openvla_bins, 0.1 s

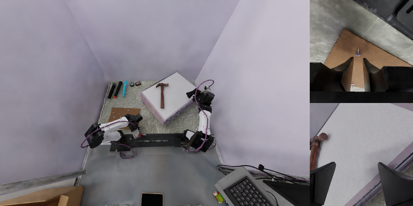R 338 -76 896, -18 -64 75, 84 29 46, 87. L -214 227 954, -2 52 85, -86 43 -29, 19. Camera 977, 3 -51 -86

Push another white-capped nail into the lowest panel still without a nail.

128 128 128 128 128 128 255 127 130 130 128 128 128 56
